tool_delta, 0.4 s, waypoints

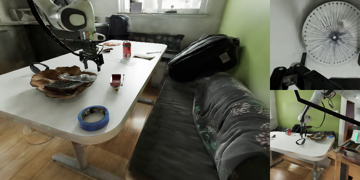R -244 296 739, 0 100 0, -92 0 38, 89. Camera 307, 1 50 87, 100 -3 0

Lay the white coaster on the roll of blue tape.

R487499508501497503500
